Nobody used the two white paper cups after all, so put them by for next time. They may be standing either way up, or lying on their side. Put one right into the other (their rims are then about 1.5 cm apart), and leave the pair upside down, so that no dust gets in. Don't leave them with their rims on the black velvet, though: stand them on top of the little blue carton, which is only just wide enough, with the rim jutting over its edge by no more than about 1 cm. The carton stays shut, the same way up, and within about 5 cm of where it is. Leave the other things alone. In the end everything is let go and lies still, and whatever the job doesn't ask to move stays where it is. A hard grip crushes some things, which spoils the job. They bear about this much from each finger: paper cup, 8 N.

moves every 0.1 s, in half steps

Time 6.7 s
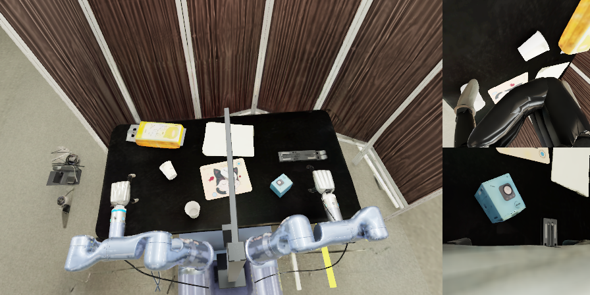C560 R601795380453579538492453588098e622720306 L392791368542578546488454588101e383719289

R494502500496492496490 L502502502501506514487
R488502497491484493490 L504504504502510530487
R474504496489480491495 L513506511503514534495
R464506493489480491500 L517510517503514534500
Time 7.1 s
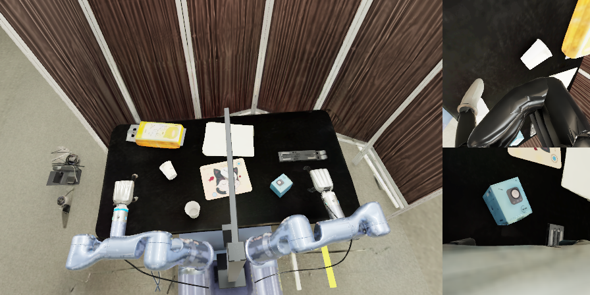C560 R597796380453584529481459589090e621716308 L393792369528585545504452588090e384720291

R451510488489478491500 L520514524501514534500
R445510488489478491500 L526518526501514532500
R435512487489480493500 L530522530501514534500
R433514487491480493500 L531526533501514534500
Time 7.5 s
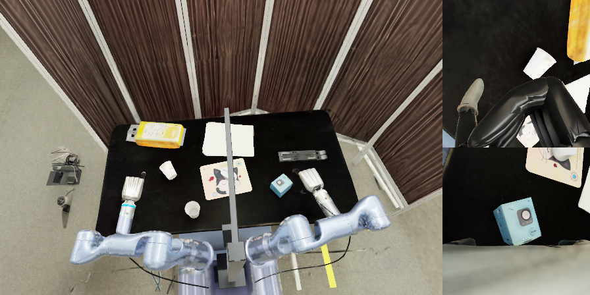C560 R586798377455588515465467588090e621712312 L397795375509589544524455586090e384724295

R431514484491482493500 L535528537501514532500
R431514484489482493500 L537530539501514532500
R431512484489482493500 L539530541503514534500
R433512485491482493500 L539530543503514534500
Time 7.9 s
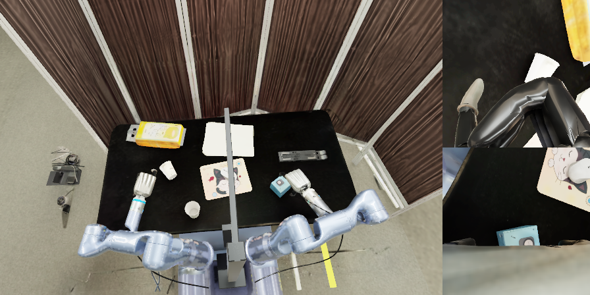C560 R572801374459591504452475584090e619710317 L404801382490588546543462582090e387731301

R433512485491484493500 L541530543501514532500
R433514487491484493500 L541532545501514534500
R429514486488482495500 L539532545501514534500
R429512486488482495500 L539534545501514532500
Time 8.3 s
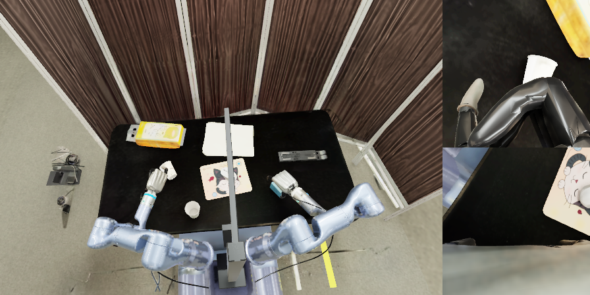C560 R558803372464593493441484579090e617710323 L411807391473583549559474576090e391737309

R435510487489482493500 L537532543501512534500
R437510487489480493500 L537532541501512534500
R447510490489480493500 L535532539501514532500
R455508490491480493500 L529530536501514532500
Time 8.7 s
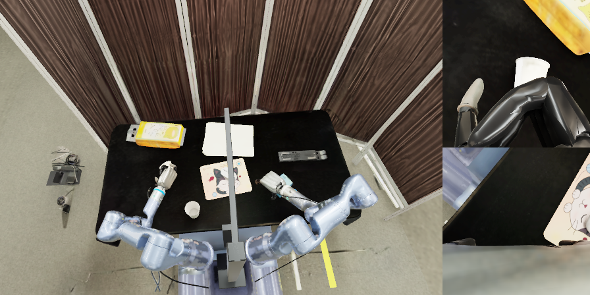C560 R547806369471594481430493571090e613708330 L418813400458573554571490570090e396742315

R474504494494488496500 L520520520500508520500
R486500499494488496500 L517518515501506518500
R490502499493488493500 L513518517502508524500
R492500501494486494500 L517518517500508522500
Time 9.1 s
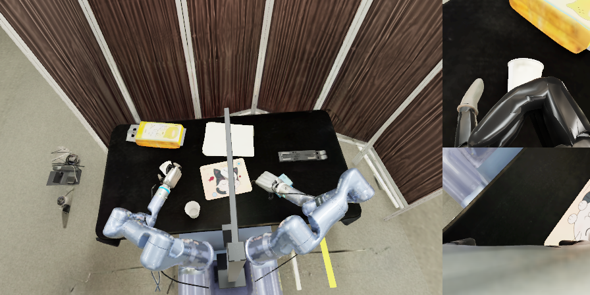C560 R544806368476594474424499565090e610705334 L421817403450565557575500566090e399744319

R494500500496494498500 L513516513500508520500
L509514511501508518500
L509514507501508518500
L509512507501506516500
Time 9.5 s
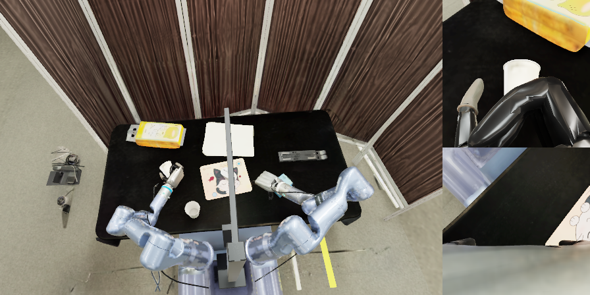C560 R544806368478594473423500564090e609704334 L423819405444557560578510562090e401746321

L507514507500508522500
L506514506500510528500
L504512502500508522500
L504508500499504508500
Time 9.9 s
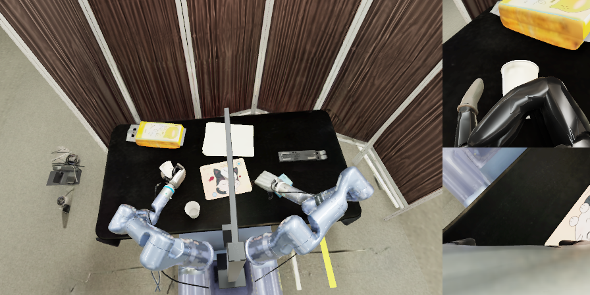C560 R543806368477594473423500564090e609704334 L424821406440548564578521558090e403747322

L502504500
hold
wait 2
L507524493500500502484
L511542487500500502484
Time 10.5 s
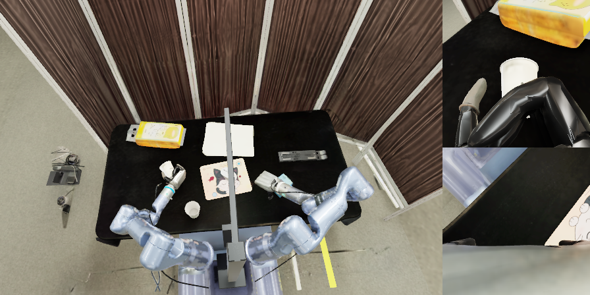C560 R543806368477594473423500564090e609704334 L424823407439547564578522558083e404748323

L513540483498502500493
L503530490
L494526496
L496526496
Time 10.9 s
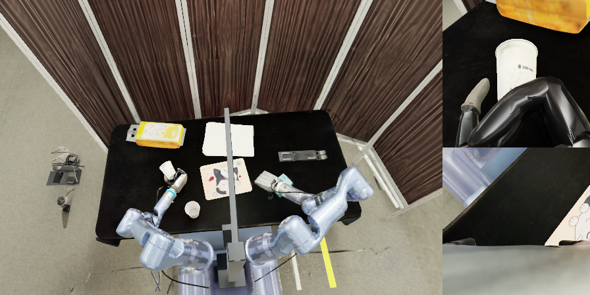C560 R543806368477594473423500564090e609704334 L425831404440548564579523557074e408754321

L498520496
L500510496
L498508496
L498512498
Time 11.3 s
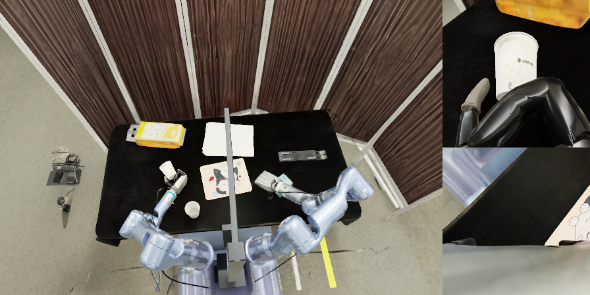C560 R543806368477594473423500564090e609704334 L424833404440548564579523557074e411757320

L498516498
L500514496
L498512496
L498506498
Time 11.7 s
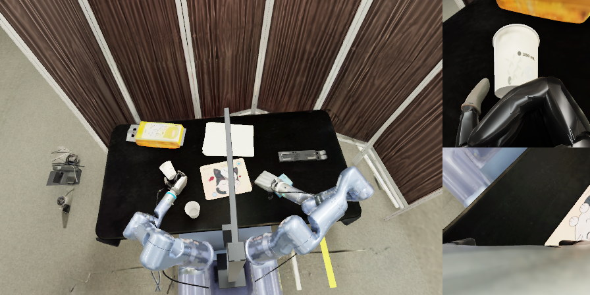C560 R543806368477594473423500564090e609704334 L424836404440548564579523557074e413760319

hold
hold
hold
L500500498500500498495
L500500498500500498495
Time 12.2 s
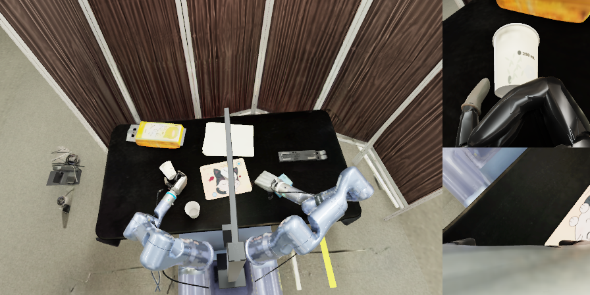C560 R543806368477594473423500564090e609704334 L424836403440548564579522557072e413760319

L500500500500500500491
L500500500500500500491
L500500500500500500491
L500500500500500500492
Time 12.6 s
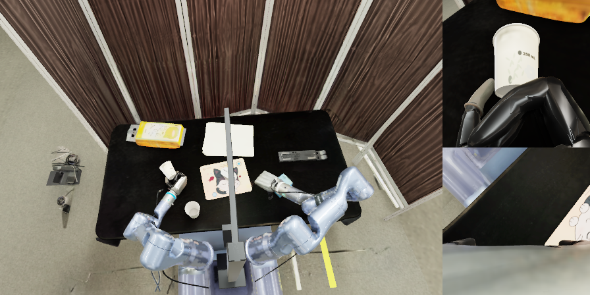C560 R543806368477594473423500564090e609704334 L424836403440548564579522557057e413760319

L500500500500500500495
hold
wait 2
L502478498492498495500
L504454498485498489500
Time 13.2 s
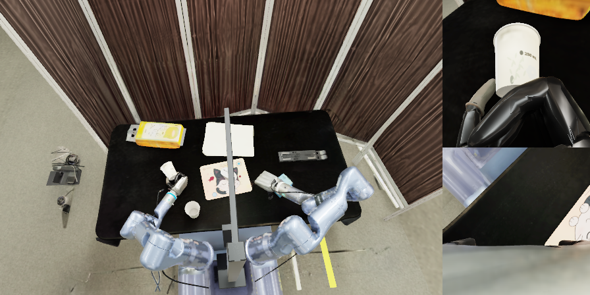C560 R543806368477594473423500564090e609704334 L425834402441552562580523556055e409755320

L508438499477498482500
L517438491472498480500
L538438481470500478500
L546436478470500478500
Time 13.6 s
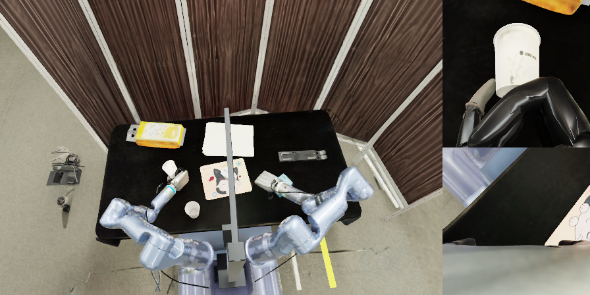C560 R543806368477594473423500564090e609704334 L431822399451572549583521552055e399734326

L561438469468500477500
L569436465468500479500
L567448467473500482500
L558460473479498484500
